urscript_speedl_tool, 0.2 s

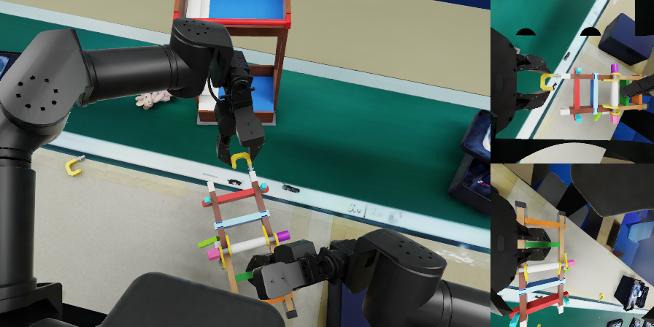R 21 750 62, -51 86 -4, -24 -10 96, 14. L -13 745 336, 6 98 -21, -97 1 -25, 47. Camera 881, 0 92 39, 100 0 0

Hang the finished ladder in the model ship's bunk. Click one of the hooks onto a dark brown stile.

speedl(in_tool([0.000, 0.000, 0.000, 0.00, 0.00, 0.00]), a=5) # right
rq_move(255) # right
speedl(in_tool([0.031, 0.000, 0.007, 0.00, 0.02, 0.00]), a=5) # left
rq_move(248) # left
